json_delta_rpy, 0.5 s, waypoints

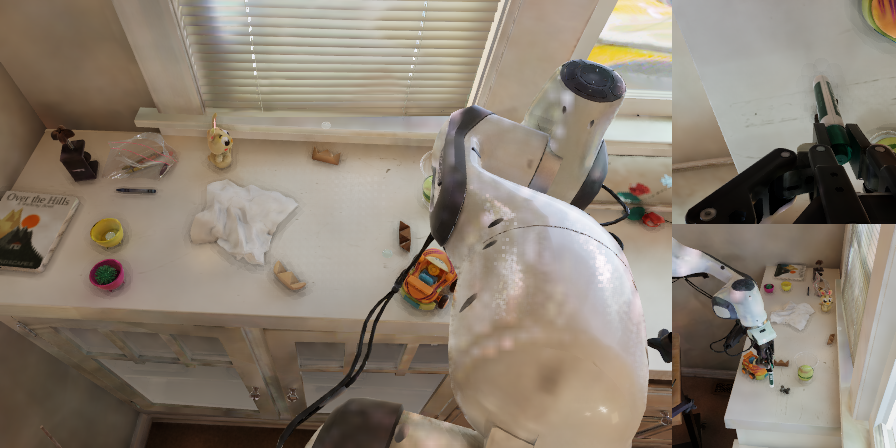R 510 -416 138, 19 -11 -97, 51 86 0, 18. Camera 147 5 775, 55 -18 -82, -30 -95 0

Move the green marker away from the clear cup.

{"arm": {"position": {"x": -49.5, "y": -14.7, "z": -17.8}, "rotation": {"roll": 0.4, "pitch": 1.2, "yaw": 0.5}, "grip": 0.00}}
